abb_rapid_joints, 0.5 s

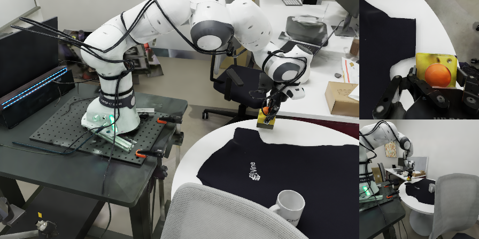R joints -1 59 34 -91 -31 126 42, 532 311 64, -26 -2 -97, -5 100 -1, 76. Camera 517 -877 907, -24 76 -61, 95 31 0
MoveAbsJ [-0.6,58.5,33.6,-91.3,-30.6,125.6,41.7], vmax, fine, tool0;
g_MoveTo 76.2;

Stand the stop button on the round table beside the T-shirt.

MoveAbsJ [1.6,62.3,32.4,-88.5,-32.0,127.6,41.6], vmax, fine, tool0;
g_MoveTo 35.9;
